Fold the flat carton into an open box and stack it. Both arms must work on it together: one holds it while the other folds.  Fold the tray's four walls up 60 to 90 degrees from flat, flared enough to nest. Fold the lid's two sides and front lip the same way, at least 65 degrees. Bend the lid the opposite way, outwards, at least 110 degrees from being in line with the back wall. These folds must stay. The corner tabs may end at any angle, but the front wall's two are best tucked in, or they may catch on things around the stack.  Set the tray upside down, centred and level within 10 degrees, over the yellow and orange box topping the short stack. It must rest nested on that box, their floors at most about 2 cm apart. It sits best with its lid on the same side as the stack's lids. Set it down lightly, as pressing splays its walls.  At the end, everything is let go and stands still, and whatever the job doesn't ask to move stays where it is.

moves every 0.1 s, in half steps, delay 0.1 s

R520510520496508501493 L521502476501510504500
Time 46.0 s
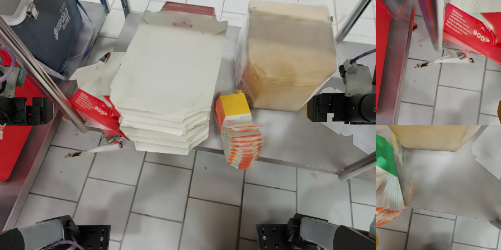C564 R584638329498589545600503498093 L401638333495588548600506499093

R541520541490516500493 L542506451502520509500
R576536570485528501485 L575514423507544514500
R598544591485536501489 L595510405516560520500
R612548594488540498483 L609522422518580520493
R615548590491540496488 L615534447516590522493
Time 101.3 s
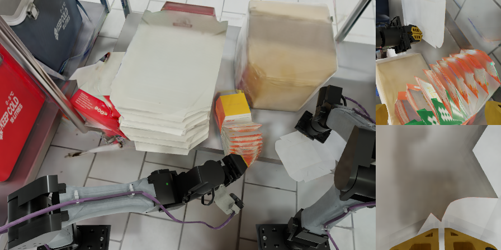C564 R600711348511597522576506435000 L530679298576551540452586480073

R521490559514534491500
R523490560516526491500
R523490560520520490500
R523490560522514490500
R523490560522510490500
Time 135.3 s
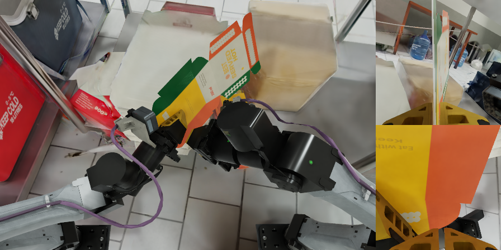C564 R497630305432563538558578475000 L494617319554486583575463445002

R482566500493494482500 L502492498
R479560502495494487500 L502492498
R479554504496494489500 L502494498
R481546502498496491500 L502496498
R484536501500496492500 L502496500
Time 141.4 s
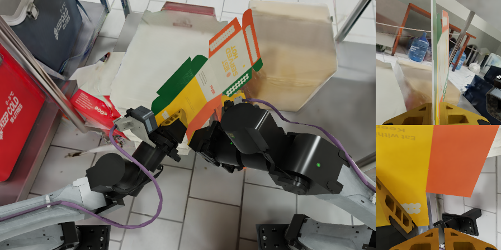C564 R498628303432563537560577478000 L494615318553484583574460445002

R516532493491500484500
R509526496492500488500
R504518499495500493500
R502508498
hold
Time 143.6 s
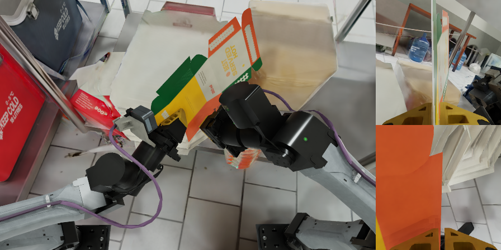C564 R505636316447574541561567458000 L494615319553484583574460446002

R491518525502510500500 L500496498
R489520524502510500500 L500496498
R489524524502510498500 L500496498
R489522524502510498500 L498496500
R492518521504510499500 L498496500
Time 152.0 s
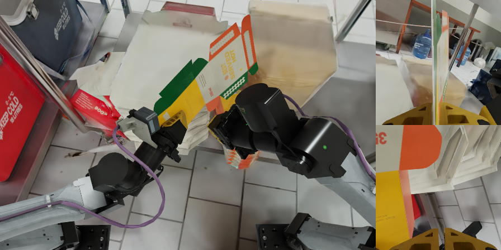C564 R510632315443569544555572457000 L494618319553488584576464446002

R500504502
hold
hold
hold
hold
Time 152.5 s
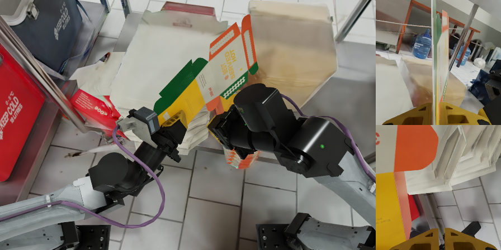C564 R509633315444570544555571457000 L494617319553487584576464446002

hold
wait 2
R490478508510500512500 L500502500
R481458515518500524500
R474436519526500536500 L500504500
R472414519532500545500 L500506500
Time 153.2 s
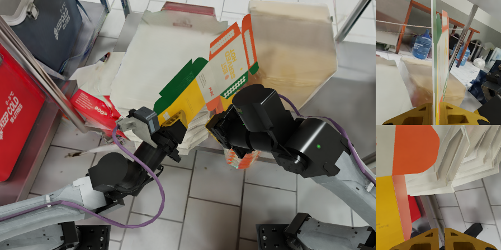C564 R508633316441566546552575459000 L494617319553487584576464446002

R470400518535498550500 L500508500
R467396520536498552500 L500508500
R465396522534498554500 L500510500
R463394521534498554500 L502512500498500502499
R465390520534496556500 L502512502
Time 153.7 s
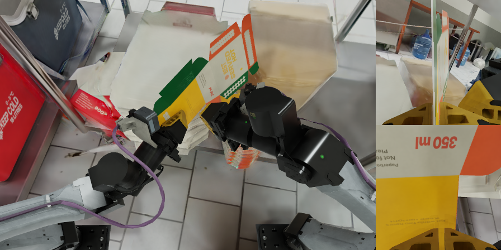C564 R503622320429542557533591474000 L494617319553487584576464446002

R468384516536496556500 L502514502
R471382513537494558500 L502514502
R473378511537494558500 L502516500
R483394503529494547500 L502516500
R481414504521494537500 L502516500
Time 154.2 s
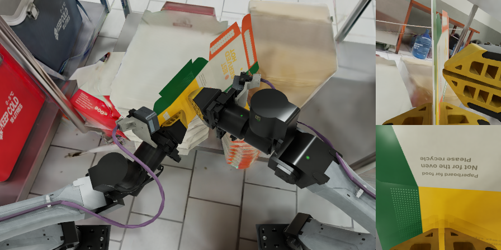C564 R498612325423514562510599491000 L494617319553487584576464446002

R474438509515494525500 L502518500
R476460507509494518500 L502518500
R471472511505494513500 L504520501497498504499
R476466507505494515500 L502520502
R474464509505494515500 L504520503499498506499
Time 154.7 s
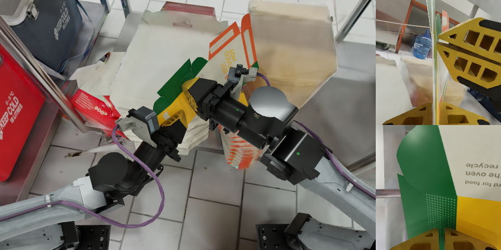C564 R495609328422506563504600495000 L494617319553487584576463447002

R478464506505494513500 L504518501499500506499
R481464504505494513500 L506518499499500506499
R481468504504494511500 L507520497498502508499
R476470505504494511500 L509520498498502508499
R474472507502494511500 L509520498500502508499
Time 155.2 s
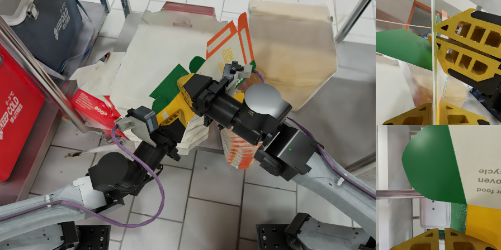C564 R492608330422504563502600496000 L493618320551488585577463448002

R476474507502494511500 L509516496501504506499
R481474502502494509500 L509510496501504504499
R486472499504494509500 L509502496
R488472498502494509500 L509500496
R491474496502494509500 L507498495
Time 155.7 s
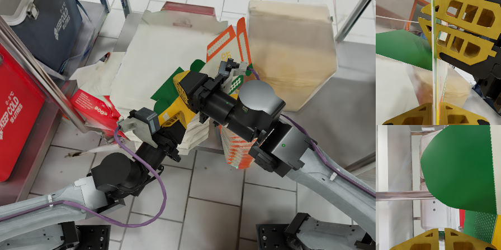C564 R491608332422503563501600496000 L494620320552490585577464448002

R491472496502494509500 L502496498
R491470494502494509500 L498496500
R493472495504494509500 L495496503
R497474493505494507500 L493496503
R497480493503496505500 L493496505
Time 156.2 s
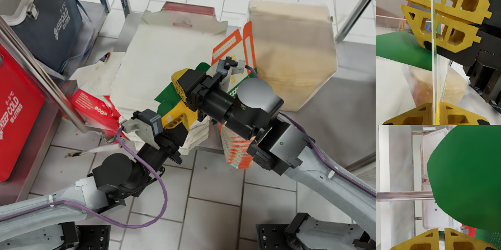C564 R490607332422502562499600497000 L495621319554490583577466446002

R499486494 L493496505
R501490496 L495496503
R500500498 L495496503
L495496503
L495496503
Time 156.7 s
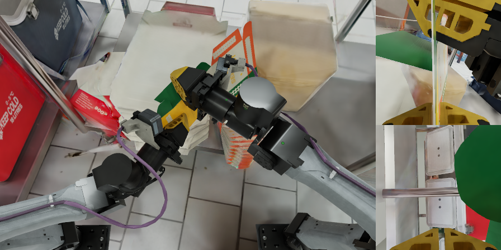C564 R490605331421500561498600498000 L495620319554490583577466446002

L495498503
L498498502
L498498502
hold
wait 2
R500504500
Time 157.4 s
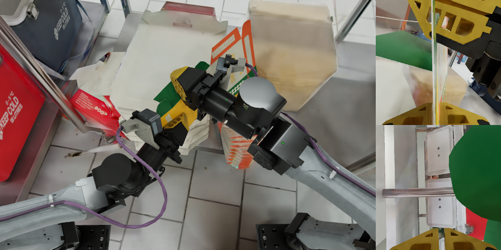C564 R490605331421500561498600498000 L495620319554490584577465446002

R500508500 L500500502
R500512500
R500516502500500502500
R500520502
R500524502 L500502500500500502499
R500522502
R500520500
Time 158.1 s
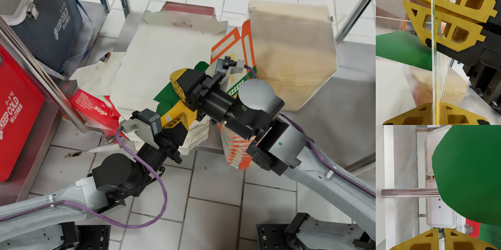C564 R489607332421499561497600498000 L495620319554490584577465446002

R500522500
R502522500
R502518500
R502516500
R502516500
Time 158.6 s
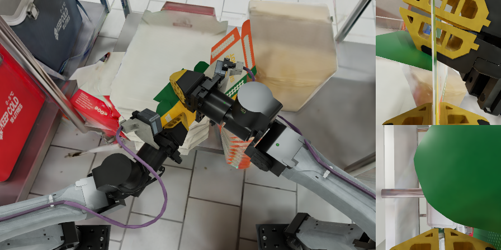C564 R489608332421498561496600499000 L495620319554490584577465446002

R502516498
R502518500
R502516500
R502516498
R502514498
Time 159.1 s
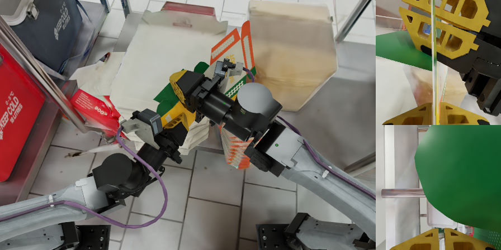C564 R489608332421497561496600499000 L495621319553491584578466447002

R502510498
R502508500 L500494500
R502508500 L500494500
R500508500 L500494500
R500508500 L500494500
R498508500 L500494500
R500506500 L500494500
R498506500 L500494500
R500506500 L500494500
R500506500 L500494500
R500506500 L500494500
R498506500 L500494500
R500500498 L500496500
R502494498498498500500
R505488497 L500496500502500500499
R505482495
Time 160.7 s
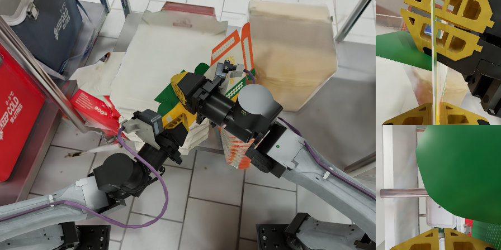C564 R490609331421498561496600498000 L495622319554491584578467447002

R526482481 L498496500
R545482466 L498498500500498500499
R564482456
R569482453 L498502502
R529478459495494505500 L499508504
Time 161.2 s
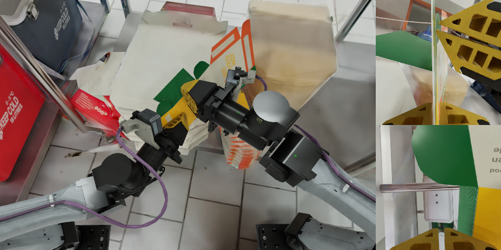C564 R498609324420501560498600495000 L495620319553489584577466446002

R487478463484488507500 L499510504497498505499
R474482478487490505500 L502510502
R464472478484488507500 L502512502499498506499
R464466478486488509500 L502516502498498508499
R462460478485488511500 L502516502498498508499
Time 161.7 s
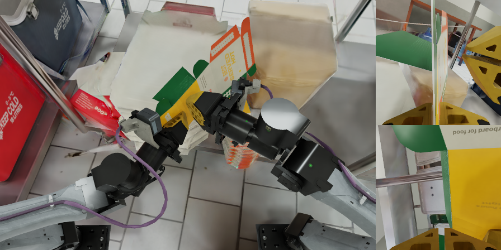C564 R496610319416509554500599484000 L494619319553489584578466447002

R471464484492492511500 L502516502498500508499
R474466489492494511500 L502514502499500506499
R475466491494494511500 L504512501
R473462491494494511500 L504510499
R473460491496494511500 L504510499
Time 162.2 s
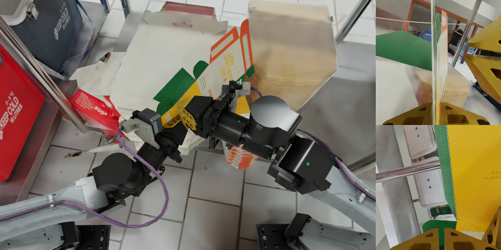C564 R492610316414513549501597475000 L495620319553490585579468447002

R475460491496494511500 L502508500
R475460491496494511500 L502508500
R477460491498496512500 L500506500500500502499
R481462494500496510500 L502508500
R486462499502498511500 L500506500
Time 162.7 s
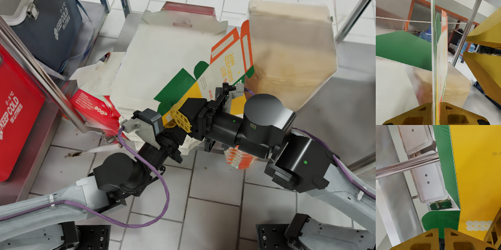C564 R489609314412516545502595470000 L495621319553490585579468447002

R489462502504500511500 L500506500
R489460504506500511500 L500506500
R489460504506500511500 L500506500
R491464502506500511500 L500504500
R494472501506500509500 L500504500
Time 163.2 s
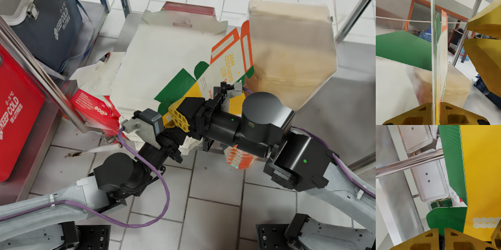C564 R489607314412515545501595470000 L495621319553491585579468447002

R496478501505500507500 L500504500
R497482504505502507500 L500504500
R500488502 L500504500
R500496502
hold
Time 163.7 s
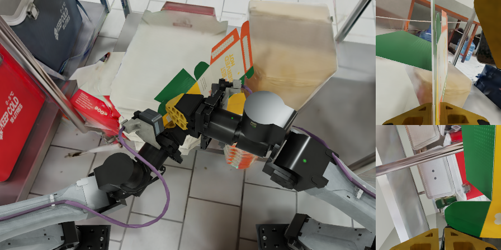C564 R488604313411510544497596472000 L495621319553491585579468447002

R502506502
R502508502
R502508502
R502508502
R502508502
R502508502
R502508502
R502508502
R502508500
R502506500
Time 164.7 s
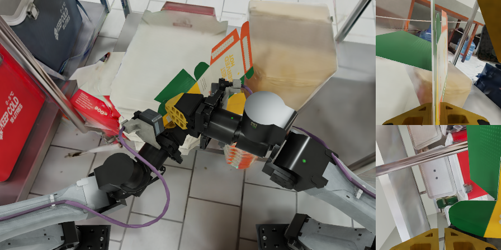C564 R488605314411510545497596472000 L495621319553491585579468447002

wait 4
R491500504
R482500509 L500500498
R482500509
R475500513 L500500500500500502499
R475492513
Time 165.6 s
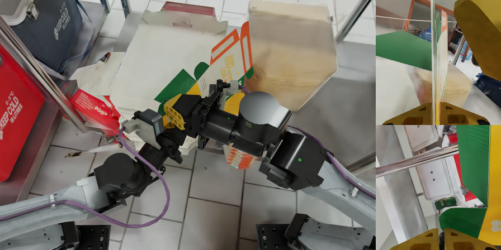C564 R486607315412512545499596471000 L495621319553491585579469447002

R475486513
R480480508503498507500
R482476509505498507500 L500498498
R480472508505498507500 L500496500
R478472510505498507500
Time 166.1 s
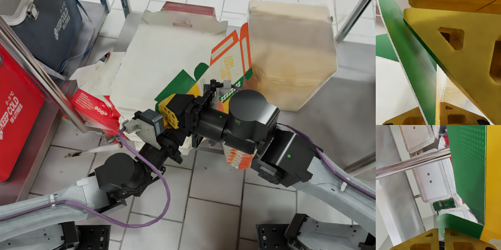C564 R483609316412513545499596470000 L495622320552492585580469448002

R476474509505498507500 L500496500
R482476507505498507500 L500496500
R487474504505498507500 L500496500
R489474502505498507500 L500494500
R489476502505498507500 L502494498
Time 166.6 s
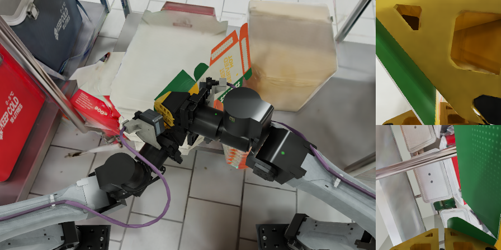C564 R482609317412513545499596471000 L495622320552492585580469448002

R489476502503500507500 L502496498
R489478502503500505500 L500494500
R493482503 L500496500
R498486502 L500496500
R502492502 L500496500
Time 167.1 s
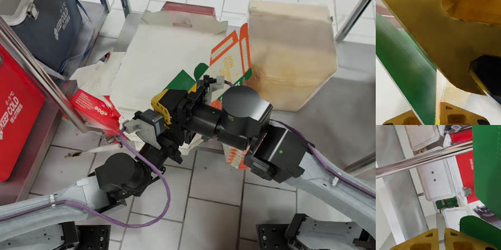C564 R480606317411510545497596472000 L495622320552492585580469448002

L500496500
L500496500
L500496498
L500496500
L500496500
R500504500 L500496500
R498508500 L502496500
R498510500 L500496500
R498514500 L500496500
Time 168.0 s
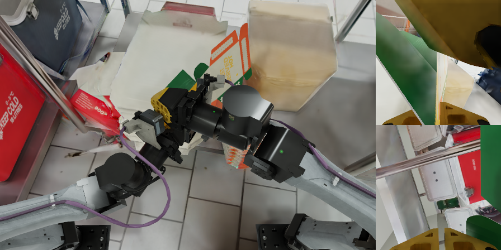C564 R480605318411509545496596473000 L495622320552492585580469448002

R496518497 L500496500
R496522497 L500496500
R496528497 L502494500
R497534495 L502494500
R497532495 L502496500
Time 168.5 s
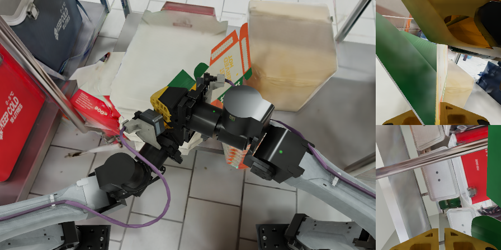C564 R480605318411508545495596473000 L495622320552492585580469448002

R499526496
R499520496
R501520496
R501520496
R501518496
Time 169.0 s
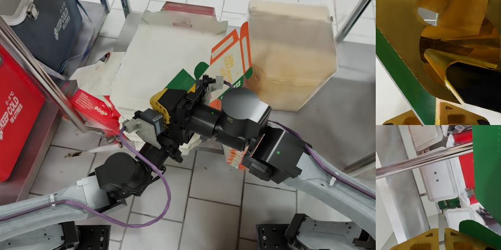C564 R480607318411508545495596473000 L495622320552492585580469448002

R501514496
R503508495
R503502496
R503502496
R503502496
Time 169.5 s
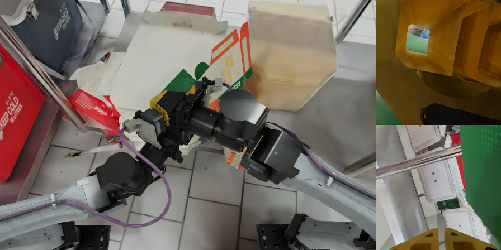C564 R479608318411509545496596473000 L495622320552492585580469448002

R503502496
R503502496
hold
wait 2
R504496499 L498498500502500502499
R506492499 L498498500
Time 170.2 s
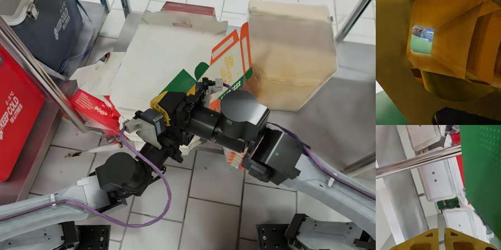C564 R480608317411509545496596473000 L495622320552492585580469448002

R506488501500498500500 L498500498
R508482502 L500500498
R526480493 L498500500
R546476483
R560474473
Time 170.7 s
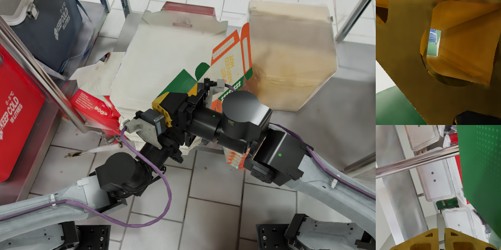C564 R482607316411510545497596472000 L495622320552492585580470448002

R567478473
R542492484
R517504495
R539516498499496485514 L473486501515496529499
R576522495501496474507 L451474502529492561499
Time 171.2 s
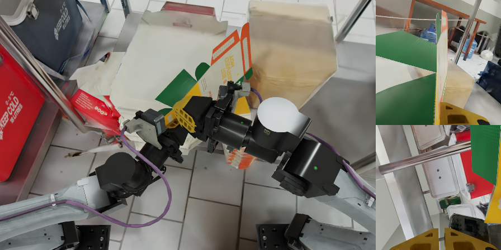C564 R492604312411509546496596473002 L495622320552492585581473448002

R598548491504500468506 L429466498540492585499
R595570482509500465500 L422466495545492601499
R567562489501498474511 L446490483539502600499
R547544509492500480509 L472516476529512598499
R538518516486502489513 L490534469520518592499
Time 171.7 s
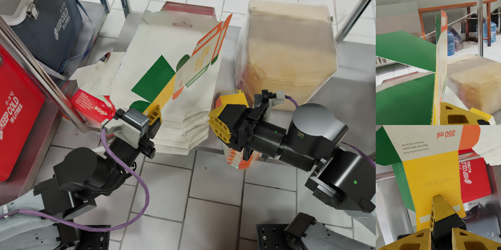C564 R511612311417523551509596472016 L482611316552492585584525451002

R539506508485500495509 L493538466518522585499
R544496495486500499512 L485534460519524579499
R550494485487500504508 L480528457520526575499
R540500485478504506511 L488524459519526569499
R526510493470506506507 L498524461516526562499
